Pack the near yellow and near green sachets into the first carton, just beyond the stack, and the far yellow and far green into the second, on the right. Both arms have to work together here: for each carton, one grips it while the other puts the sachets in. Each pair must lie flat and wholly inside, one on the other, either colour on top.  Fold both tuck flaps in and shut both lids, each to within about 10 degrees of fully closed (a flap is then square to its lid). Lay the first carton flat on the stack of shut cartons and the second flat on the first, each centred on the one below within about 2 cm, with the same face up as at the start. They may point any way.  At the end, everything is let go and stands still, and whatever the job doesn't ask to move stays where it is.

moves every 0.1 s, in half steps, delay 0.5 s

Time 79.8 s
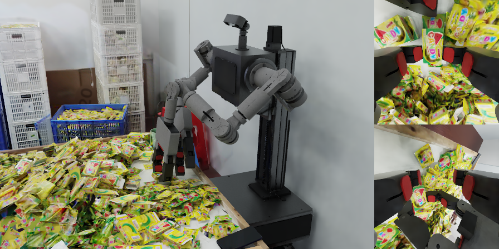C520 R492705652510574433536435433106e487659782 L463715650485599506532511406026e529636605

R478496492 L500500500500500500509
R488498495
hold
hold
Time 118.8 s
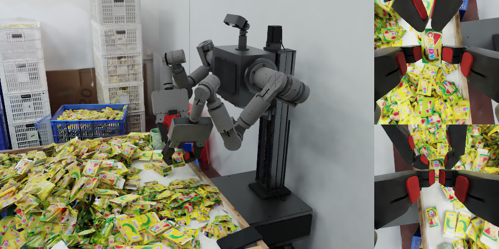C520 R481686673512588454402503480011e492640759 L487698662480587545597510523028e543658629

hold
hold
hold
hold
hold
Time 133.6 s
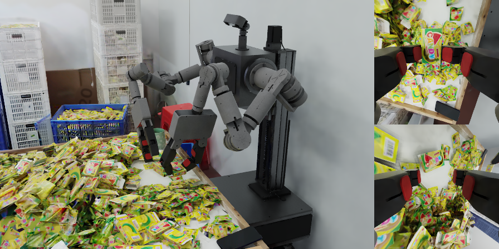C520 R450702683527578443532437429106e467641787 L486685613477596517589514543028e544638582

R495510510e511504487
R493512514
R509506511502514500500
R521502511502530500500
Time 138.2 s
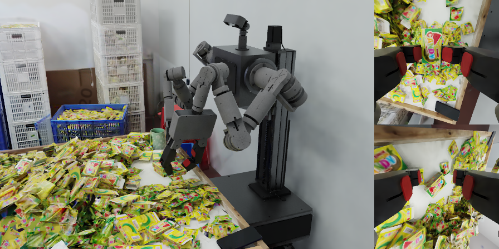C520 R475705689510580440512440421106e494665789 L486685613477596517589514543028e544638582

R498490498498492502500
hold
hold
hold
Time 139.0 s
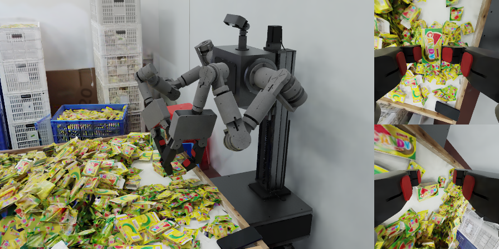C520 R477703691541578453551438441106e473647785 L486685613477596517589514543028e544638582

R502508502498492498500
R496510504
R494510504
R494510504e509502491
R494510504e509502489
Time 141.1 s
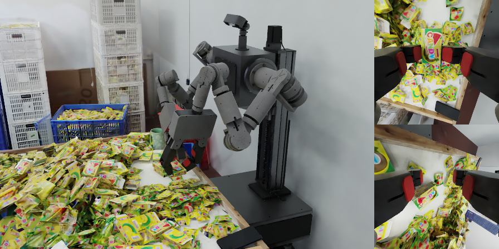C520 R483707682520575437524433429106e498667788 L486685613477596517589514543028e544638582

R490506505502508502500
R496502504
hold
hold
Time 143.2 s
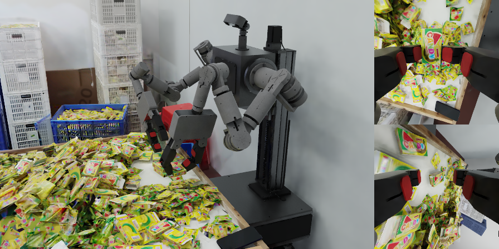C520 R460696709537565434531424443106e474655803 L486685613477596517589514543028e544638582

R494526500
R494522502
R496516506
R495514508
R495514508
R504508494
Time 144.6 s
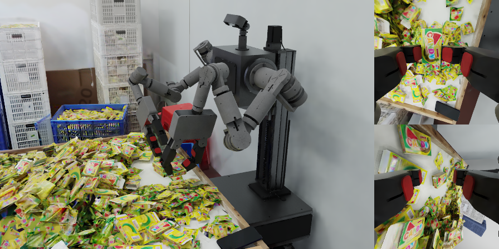C520 R461702707538563433531423445106e476657804 L486685613477596517589514543028e544638582

R514500475
R507500484
R502500496
hold
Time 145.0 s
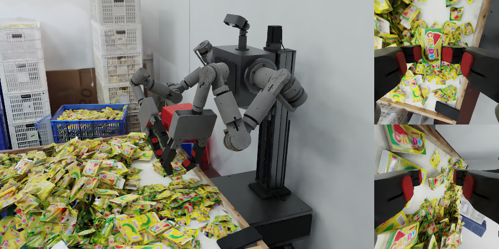C520 R464702701538563433531423445106e477658801 L486685613477596517589514543028e544638582

hold
R498486506 L487508541500496500500
R493470512 L476518585498492500500
R492454522500504500500 L471518598498492500500e472492526
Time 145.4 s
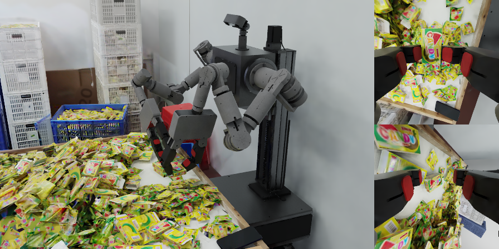C520 R466702697539563433531423445106e479658798 L486685613477596517589514543028e543638583

R490442527502506500500 L473520600498494500500e471480518
R487436545506510502500 L473520598498494500500
R484436561510514505500 L469518596498492500500
R475446566510516507500 L471518600498492498500
R475460570508516505500 L471518596498490498500e464480558
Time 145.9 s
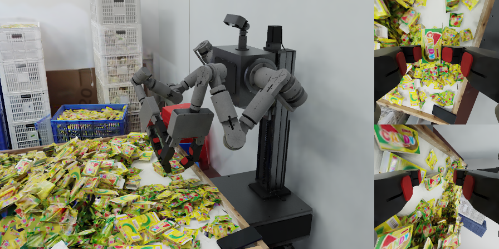C520 R465698698538564433530423444106e478657799 L483687624476596515588514546028e540639588

R473474576506518502500e484494559 L473518596498492500500e468478556
R469484578506518502500e485496577 L474518590498494500500
R481494545504510500500 L476522581498494500500
R495500514 L479526577498494500500
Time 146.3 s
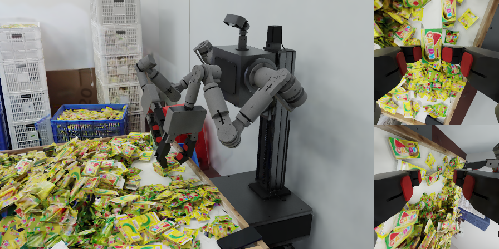C520 R462685708530568433527426438106e475655801 L478692644477596512585514551028e533637597

L481530569498494498500
Re494496528 L482534563498494498500
Re494496534 L482536559
L486536555500496500500
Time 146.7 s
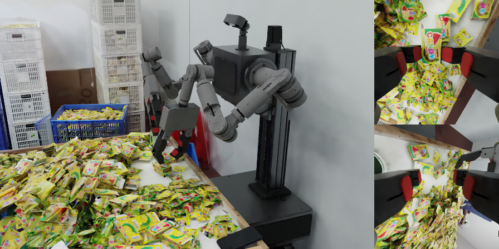C520 R455680724520572433520430431106e472654811 L472696664477597509582514556028e526633610

L492520530
L497502508
hold
hold
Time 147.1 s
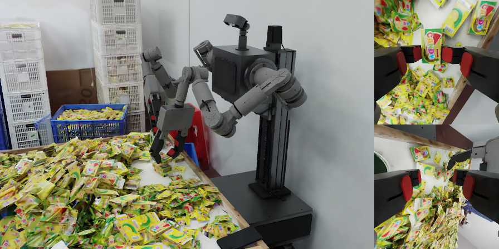C520 R456680725521572434520431431106e471653814 L468703678477597506580515559028e524632622

hold
hold
hold
hold
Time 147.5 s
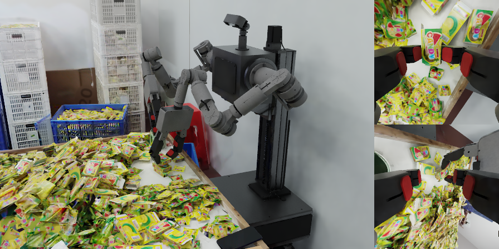C520 R456680725521572434520430431106e471653815 L467706685477597507579514560028e524633627

L501506492
L501512482
L499512486
L501514492
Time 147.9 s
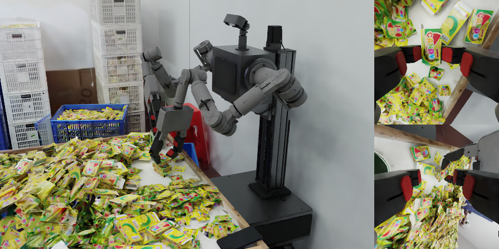C520 R456680725521572434520430431106e471653816 L467706685477597507579514560028e524633627

L500512496
L500510500e510518507
L500506500e508516507
hold
hold
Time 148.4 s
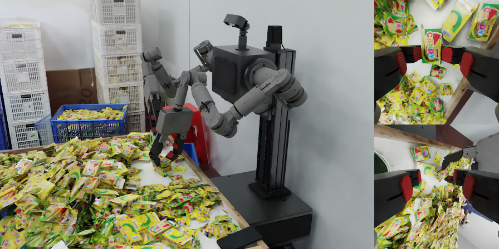C520 R456680725521572434520430431106e471653816 L467708681477597506578514560028e525634625

hold
L502500506
L503498510
L501498508
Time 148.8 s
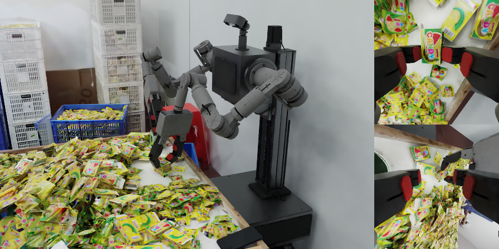C520 R456680725521572434520430431106e471653816 L466710680477597506578515560028e526637625

hold
hold
hold
L500502500500500500540
L500502500500500500540
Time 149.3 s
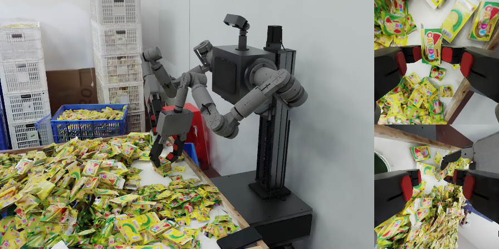C520 R456680725521572434520430431106e471653816 L467710682477597506579515560028e526636626

L498498498500500502540
L498498498502500500540
L496500496500500500535
L498500498500500500520
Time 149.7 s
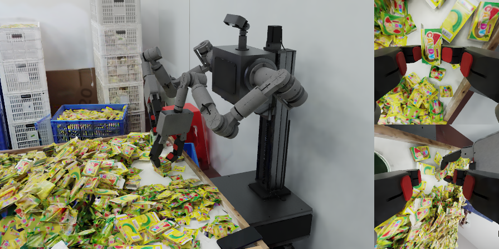C520 R456680725521572434520430431106e471653816 L467710682477597506578515560033e526636626

L498498498
L496498496
L498466498
L502432502e483462515
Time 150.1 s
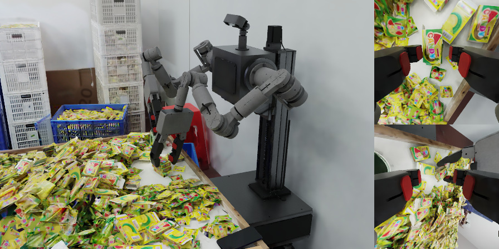C520 R456680725521572434520430431106e471653816 L466709682476597507578515560095e525636626

L499442516504516496493
L496462532508530495493
L493478544510540495496
L493490548510544495493
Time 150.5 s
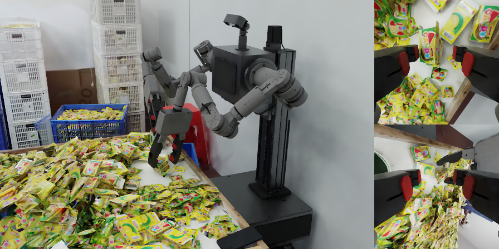C520 R456680725521572434520430431106e471653816 L465708681476597507578515560106e525635626

L494500552513544493494e487456485
L492504552513544493500e485452491
L493520538510536495508
L496534532508528497492
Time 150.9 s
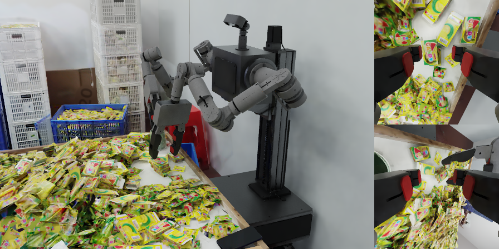C520 R456680725521572434520430431106e471653816 L465697686480597514587511548096e522628626

L498550528506522496508
L499566520504520496494
L499538514504510498500
L500510502502502498511
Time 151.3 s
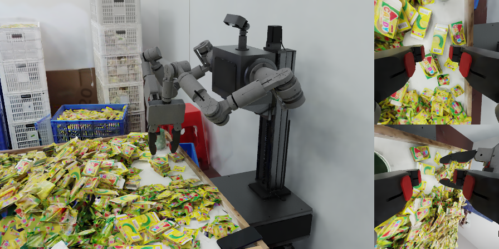C520 R456680725521572434520430431106e471653816 L463698696491596526598504519073e519620625

hold
hold
L502500502500500500513
hold
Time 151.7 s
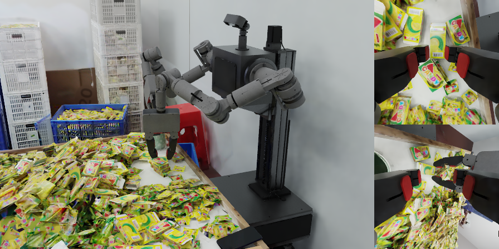C520 R456680725521572434520430431106e471653816 L462709699498595531600501504066e519620628

hold
L500500500500500500513
hold
hold
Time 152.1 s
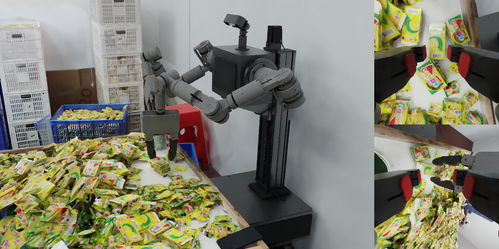C520 R456680725521572434520430431106e471653816 L462710699499595531600500503073e519620628

L500500500500500500513
hold
hold
L500500500500500500514
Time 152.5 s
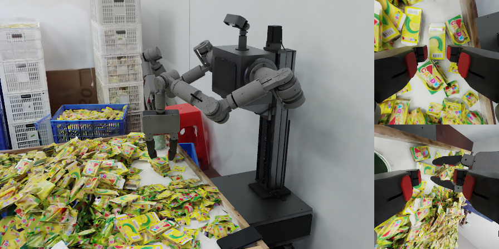C520 R456680725521572434520430431106e471653816 L462709700499595531600500503064e519620628

hold
hold
L500500500500500500513
hold
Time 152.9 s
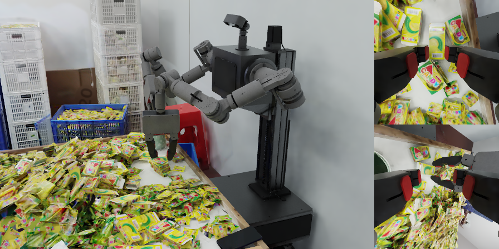C520 R456680725521572434520430431106e471653816 L462709700499595531600500503066e519620628

hold
L500500500500500500513
hold
hold
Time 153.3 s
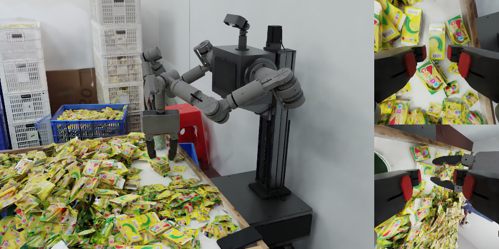C520 R456680725521572434520430431106e471653816 L462709700499595531600500503073e519620628

L500500500500500500513
hold
hold
L500500500500500500514
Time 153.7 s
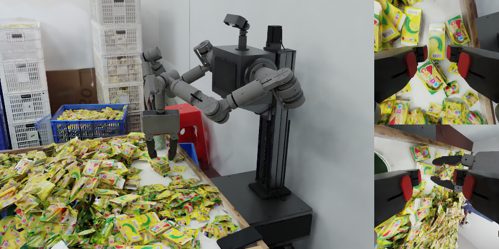C520 R456680725521572434520430431106e471653816 L462709700499595531600500503064e519620628

hold
hold
L500500500500500500512
hold
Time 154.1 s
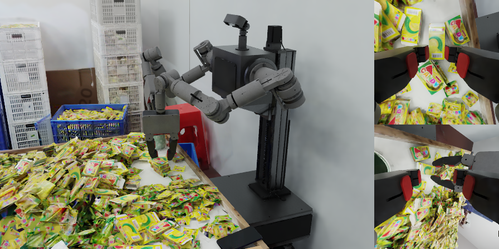C520 R456680725521572434520430431106e471653816 L462709700499595531600500503066e519620628

hold
L500500500500500500513
hold
hold
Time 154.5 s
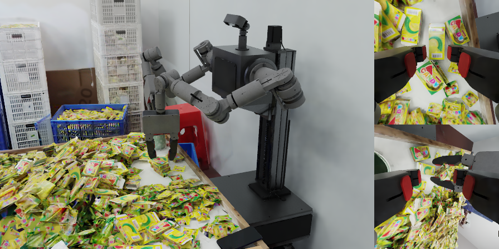C520 R456680725521572434520430431106e471653816 L463709700499595531600500503072e519620628

L500500500500500500513
hold
hold
L500500500500500500513
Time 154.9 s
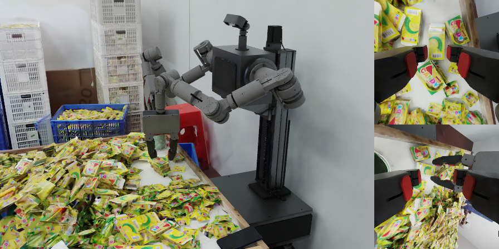C520 R456680725521572434520430431106e471653816 L463709700499595532600500503064e519620628

hold
hold
L500500500500500500513
hold
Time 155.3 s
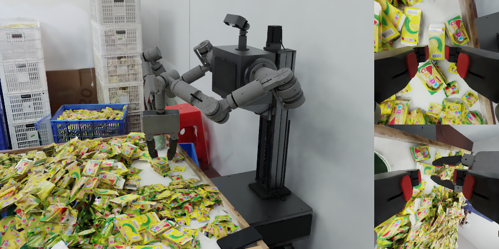C520 R456680725521572434520430431106e471653816 L463709700499595532600500503067e519620628

hold
L500500500500500500512
hold
hold
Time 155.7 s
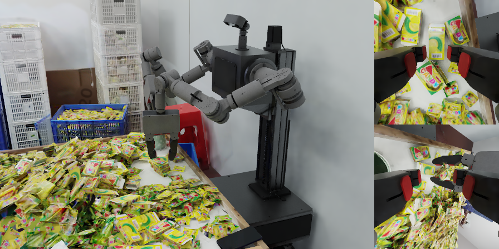C520 R456680725521572434520430431106e471653816 L463709700499595532600500503073e519620628

L500500500500500500513
hold
hold
L500500500500500500513
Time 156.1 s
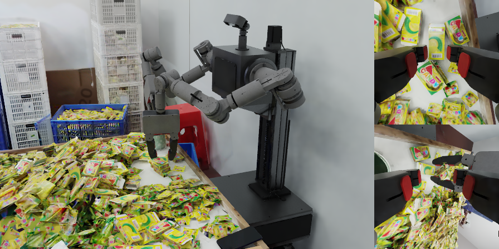C520 R456680725521572434520430431106e471653816 L463709700499595532600500503064e519620628

hold
hold
L498500500500500500513
hold
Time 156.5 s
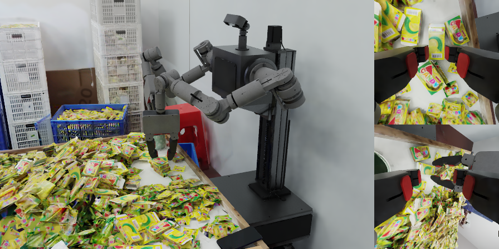C520 R456680725521572434520430431106e471653816 L463709700499595532600500503067e519620628

hold
L500500500500500502513
hold
hold
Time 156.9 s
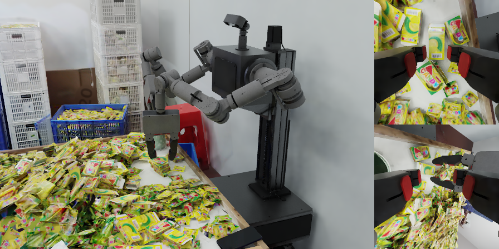C520 R456680725521572434520430431106e471653816 L463709700499595532600500503073e519620628

L500500500500500500513
hold
hold
L500500500500500500513
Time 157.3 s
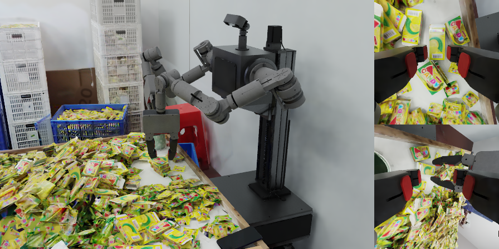C520 R456680725521572434520430431106e471653816 L462709701498595532600501503064e519620628

hold
hold
L500500500500500500513
hold
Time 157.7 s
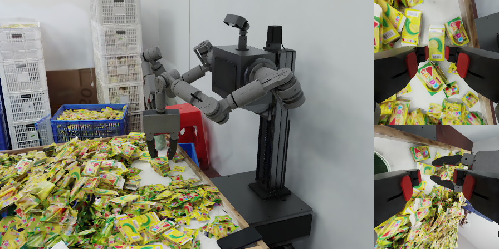C520 R456680725521572434520430431106e471653816 L463709701499595532600500503067e519620628

hold
L500500500500500500513
hold
hold
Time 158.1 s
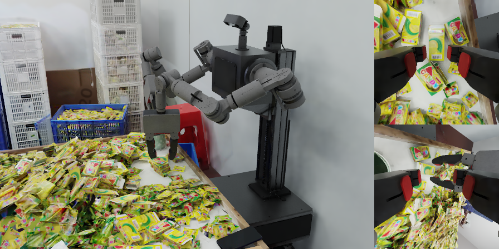C520 R456680725521572434520430431106e471653816 L463709701499595532600500503072e519620628

L500500500500500500513
hold
hold
L500500500500500500513
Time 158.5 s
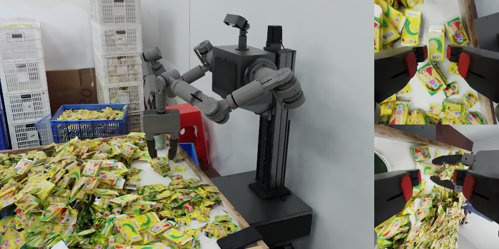C520 R456680725521572434520430431106e471653816 L463709701499595532600500503064e519620628

hold
hold
L500500500500500500513
hold
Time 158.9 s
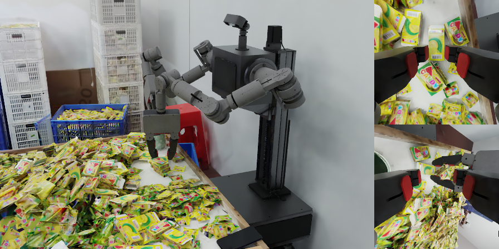C520 R456680725521572434520430431106e471653816 L463709701499595532600500503067e519620628

hold
L500500500500500500512
hold
hold
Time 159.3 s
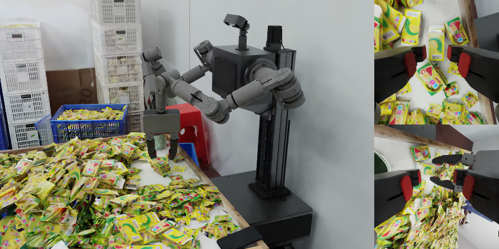C520 R456680725521572434520430431106e471653816 L463709701499595532600500503073e519620628

L500500500500500500513
hold
hold
L500500500500500500513
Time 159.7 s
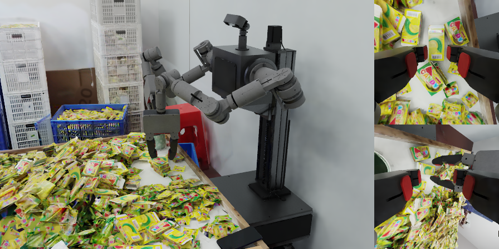C520 R456680725521572434520430431106e471653816 L463709701499595532600500503064e519620628

hold
hold
L500500500500500500512
hold
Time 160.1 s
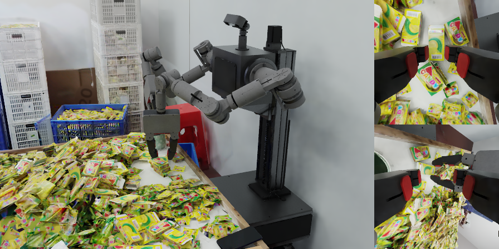C520 R456680725521572434520430431106e471653816 L463709701499595532600500503067e519620628

hold
L500500500500500500513
hold
hold
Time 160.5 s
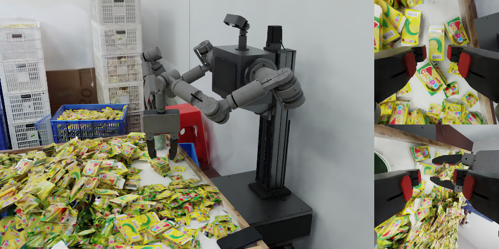C520 R456680725521572434520430431106e471653816 L463709701499595532600500503073e519620628

L500500500500500500513
hold
hold
L500500500500500500513
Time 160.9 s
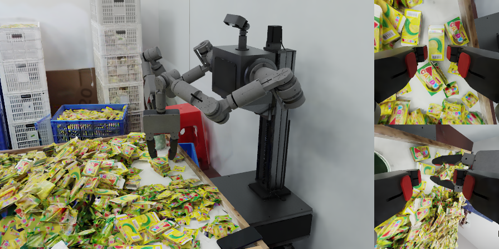C520 R456680725521572434520430431106e471653816 L463709701499595532600500503064e519620628

hold
hold
L500500500500500500513
hold
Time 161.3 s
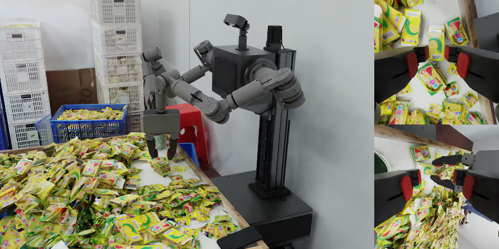C520 R456680725521572434520430431106e471653816 L463709701499595532600500503066e519620628

hold
L500500500500500500513
hold
hold
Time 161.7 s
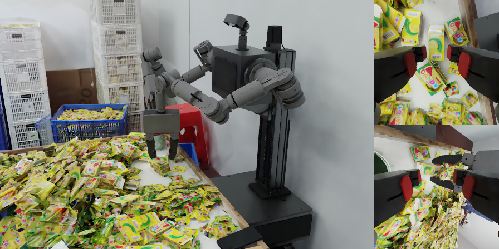C520 R456680725521572434520430431106e471653816 L463709701499595532600500503072e519620628

L500500500500500500512
hold
hold
L500500500500500500513
